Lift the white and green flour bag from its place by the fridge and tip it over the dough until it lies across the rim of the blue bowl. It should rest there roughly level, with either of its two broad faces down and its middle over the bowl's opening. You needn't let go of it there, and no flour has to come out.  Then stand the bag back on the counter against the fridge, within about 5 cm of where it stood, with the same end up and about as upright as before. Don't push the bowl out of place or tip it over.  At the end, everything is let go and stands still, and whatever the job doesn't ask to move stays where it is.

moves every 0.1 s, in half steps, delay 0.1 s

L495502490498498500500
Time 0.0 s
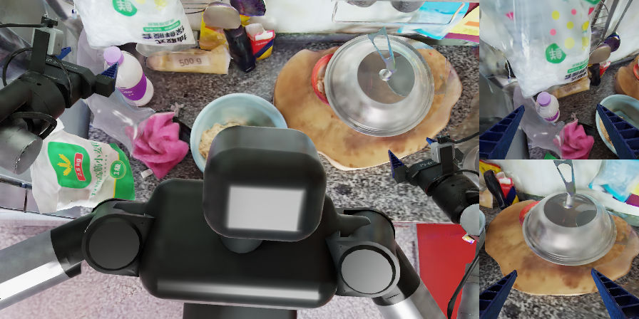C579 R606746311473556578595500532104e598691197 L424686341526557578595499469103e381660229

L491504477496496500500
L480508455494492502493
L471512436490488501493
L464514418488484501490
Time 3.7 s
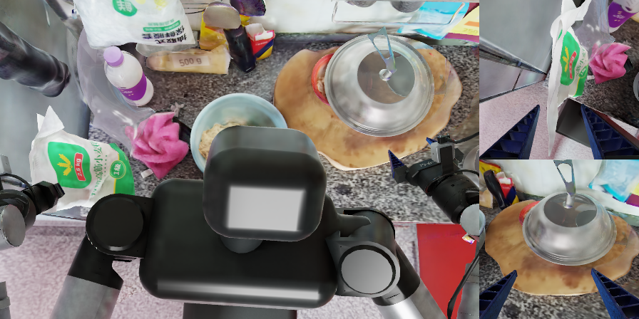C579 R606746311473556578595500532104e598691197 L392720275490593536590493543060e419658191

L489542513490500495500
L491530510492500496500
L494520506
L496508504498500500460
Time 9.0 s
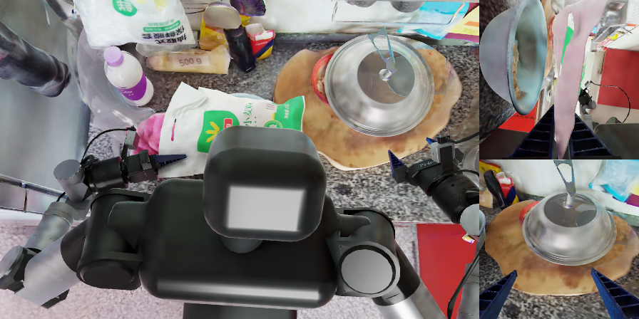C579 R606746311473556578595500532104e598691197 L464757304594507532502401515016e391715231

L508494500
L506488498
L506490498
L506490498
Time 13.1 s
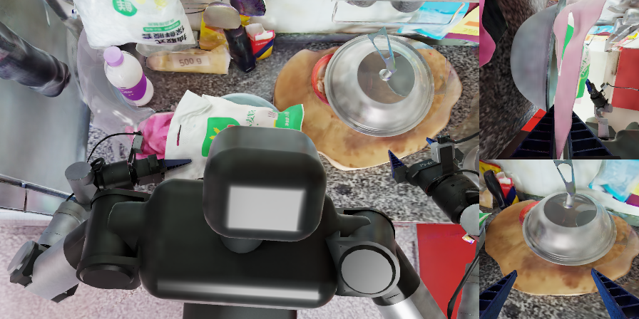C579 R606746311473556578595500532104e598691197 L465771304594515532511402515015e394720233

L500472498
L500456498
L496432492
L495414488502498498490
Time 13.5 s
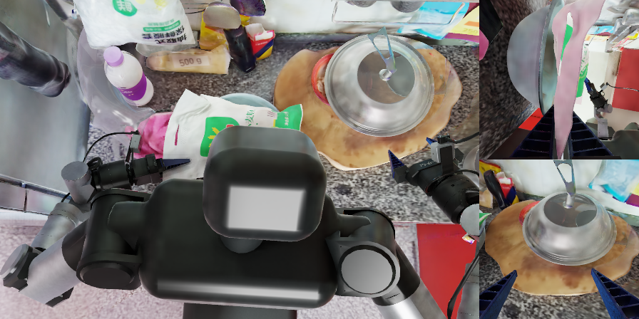C579 R606746311473556578595500532104e598691197 L464766303593517532513402516016e392715230

L489400479504498504490
L486392471503498510490
L478390463503498518490
L474392461503500522490
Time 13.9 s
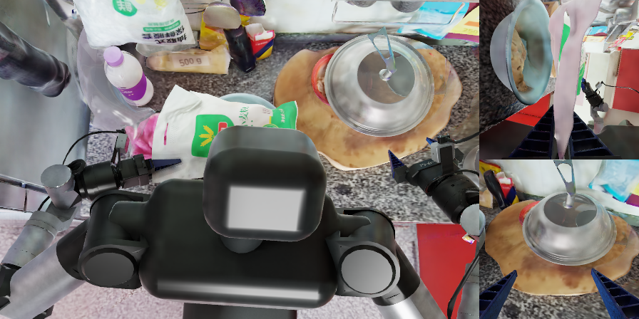C579 R606746311473556578595500532104e598691197 L460748299591524535520403515016e388699221

L466398460501500526490
L462402462500500528490
L456410464500500532490
L452414467502498532490
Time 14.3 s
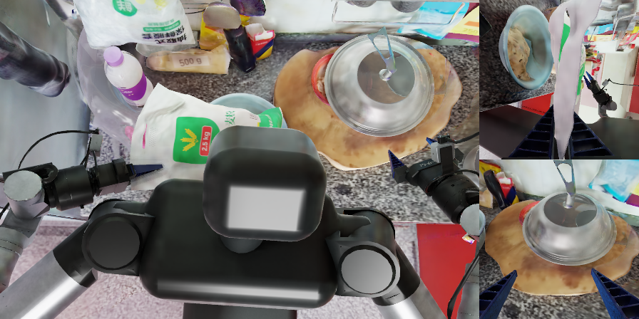C579 R606746311473556578595500532104e598691197 L451729291584542536539409515016e391674209

L445420471502496534490
L441424473500494534490
L437432477500494534490
L433438480500492534490
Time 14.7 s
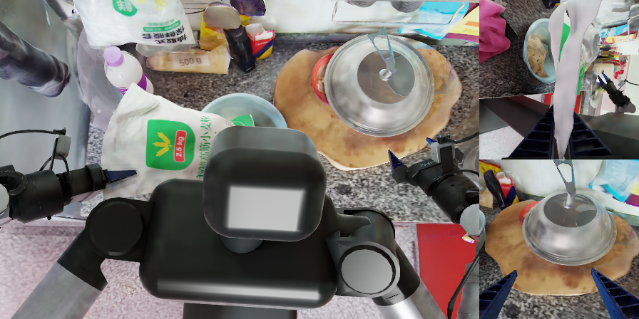C579 R606746311473556578595500532104e598691197 L439714285570561538560422516016e403661199

L431444484500490534490
L429448486500490534490
L426454490498492534490
L424458492498492532490
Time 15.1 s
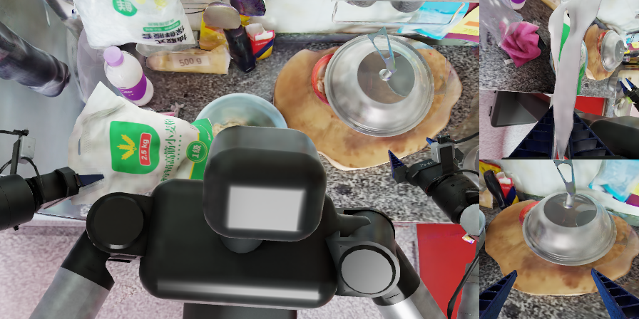C579 R606746311473556578595500532104e598691197 L424704281550577540577439521016e412653196

L424468492498490532490
L426472494498490534490
L434484494498490534490
L444492495498490534490
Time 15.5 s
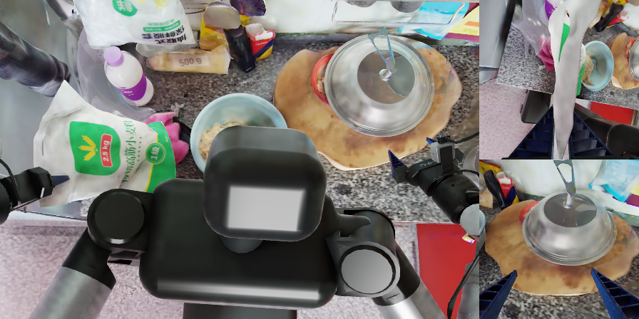C579 R606746311473556578595500532104e598691197 L409698280527587541588460527016e416648196

L460504498498490532490
L470514498498490532490
L478528497497490526490e548476495
L480538497497490522490e546474498
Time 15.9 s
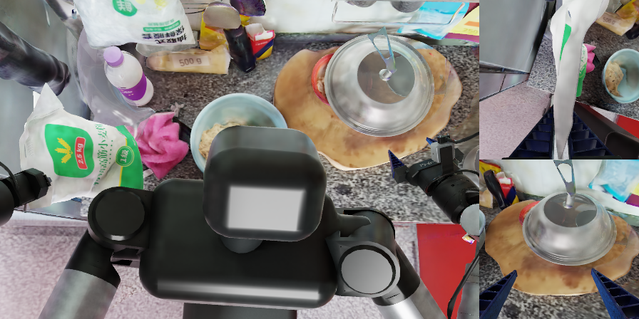C579 R606746311473556578595500532104e598691197 L400700279503591540592482535016e422645195

L480548495493492514490
L480552495494492508490
L482548497496494504490
L486544497496496500490
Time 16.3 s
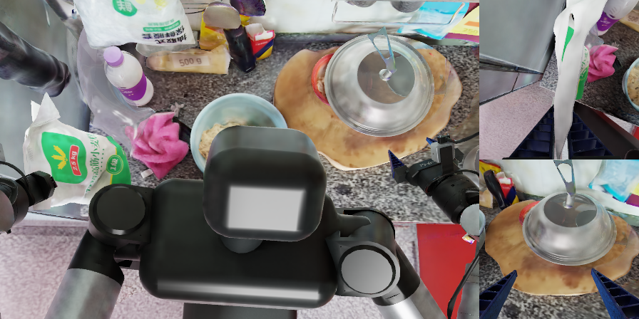C579 R606746311473556578595500532104e598691197 L395710278491593536591493541015e426642195

L490530499
L494518500
L498508502e502488506
L500502504e504488506
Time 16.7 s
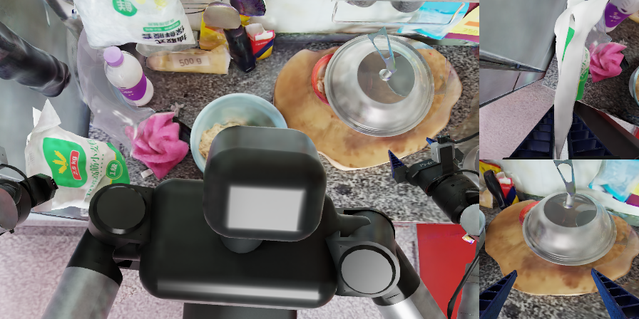C579 R606746311473556578595500532104e598691197 L393715277491593535590493542015e424641196

hold
hold
hold
L500504502
L498510504500498500490
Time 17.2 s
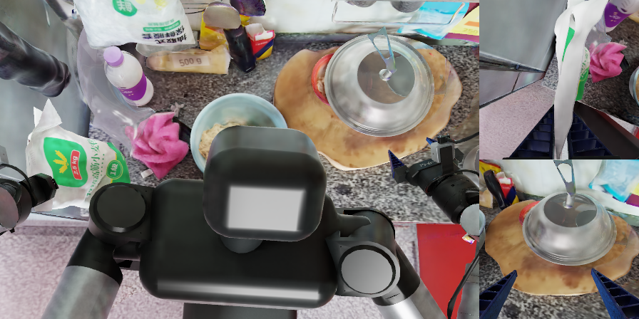C579 R606746311473556578595500532104e598691197 L393716278491593535591493542015e424640197

L496522504500496498490
L496532506
L496538504500498496490
L498538504
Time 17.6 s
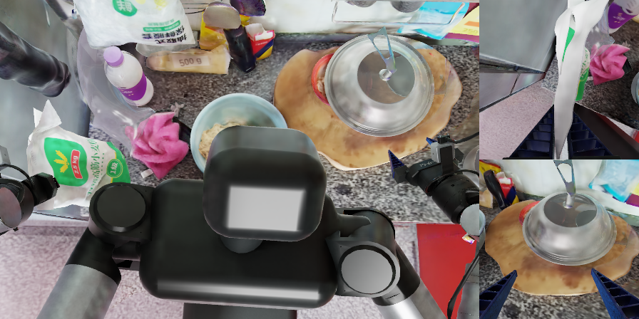C579 R606746311473556578595500532104e598691197 L391721278491593535590492544015e422640198

L500530502502498498490
L502524502
L502514500
L502508502
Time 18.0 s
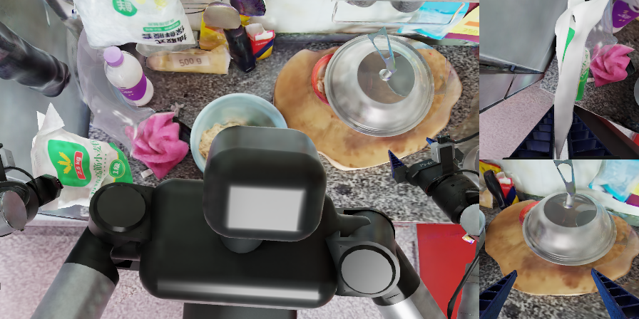C579 R606746311473556578595500532104e598691197 L391726279492593536589491545015e420640199

L502504502
hold
hold
hold
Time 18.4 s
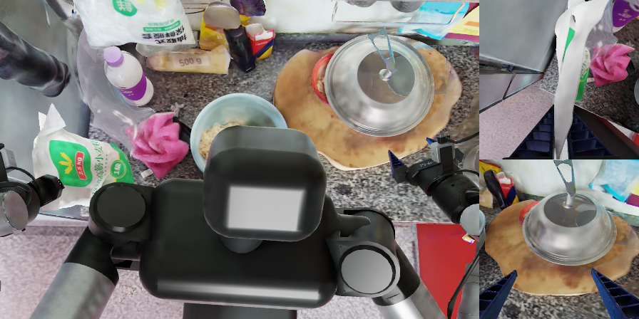C579 R606746311473556578595500532104e598691197 L391727279492593536589490545015e420640199

hold
L500500500500500498540
L500500500500500498540
L500502498498500500536
L502502498498500500517
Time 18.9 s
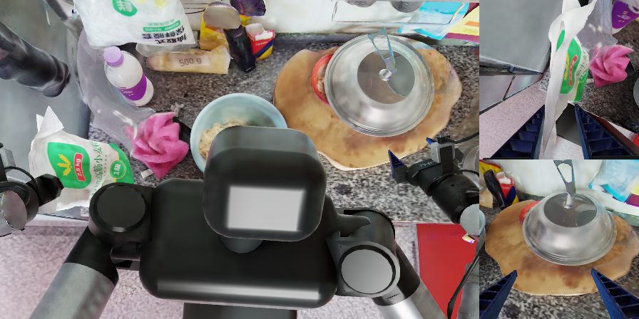C579 R606746311473556578595500532104e598691197 L391727279492593536589490545048e419640199

L502500498500502500505
hold
hold
hold
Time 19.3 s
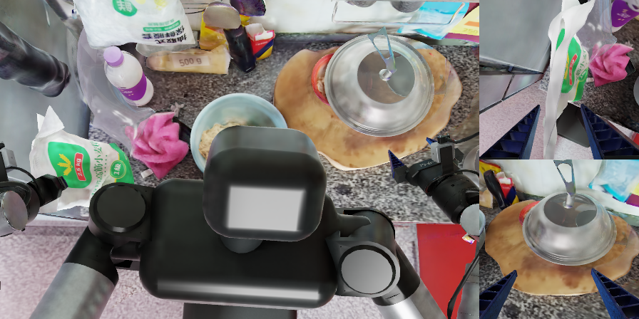C579 R606746311473556578595500532104e598691197 L391727279493593536589490544059e420640198

L498492496
L498486494
L496466492
L499452486
L495442484
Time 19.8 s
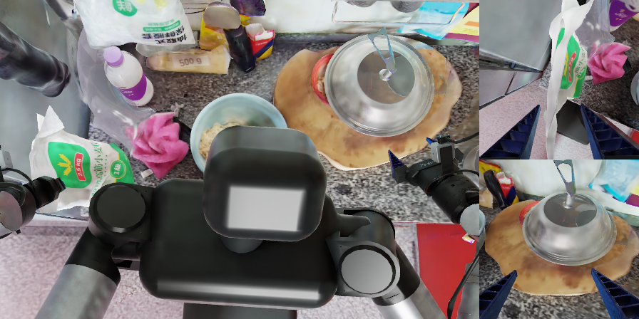C579 R606746311473556578595500532104e598691197 L392722277493593535589489544059e422641197

L495438482
L495434478
L499432474500500500500
L504434470500500498500
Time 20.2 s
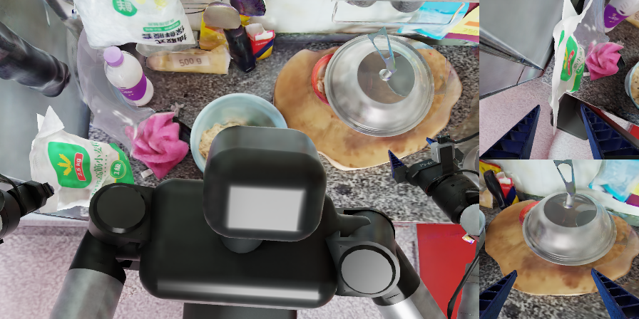C579 R606746311473556578595500532104e598691197 L392710272494593535589489544059e429641195

L504438468500498498500
L503456476
L501470484500500498500
L500486492e516486505
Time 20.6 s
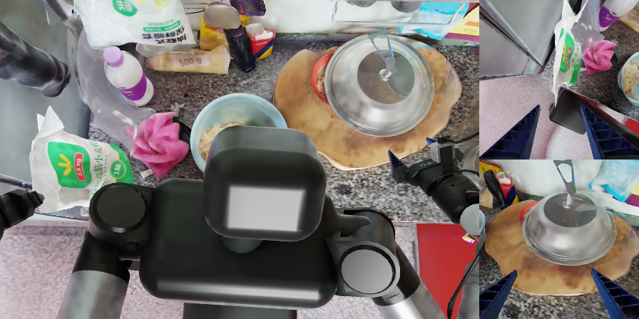C579 R606746311473556578595500532104e598691197 L393699267495594535588487545059e434641194

L498496498e514486507
hold
hold
hold
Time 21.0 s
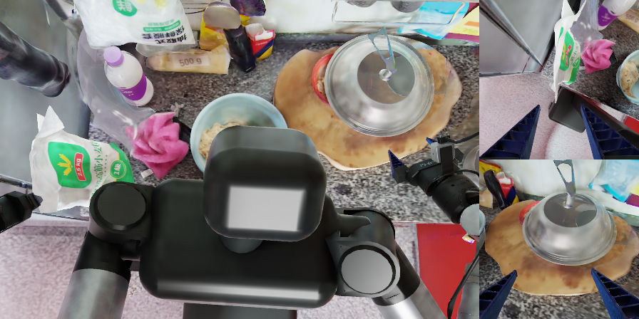C579 R606746311473556578595500532104e598691197 L393698266496594535588487545059e435639195

hold
hold
hold
hold
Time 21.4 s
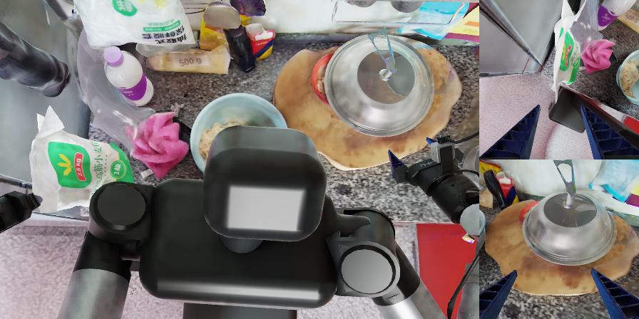C579 R606746311473556578595500532104e598691197 L393698266496594535589487545059e435639195

hold
hold
hold
hold
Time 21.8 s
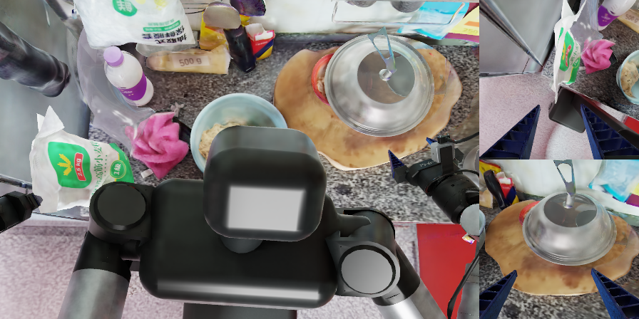C579 R606746311473556578595500532104e598691197 L393698266496594535589487545059e435639195

hold
hold
hold
hold
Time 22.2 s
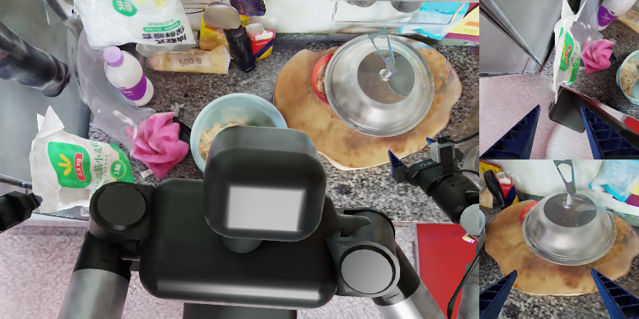C579 R606746311473556578595500532104e598691197 L393698266496594535589487545059e435639195

done
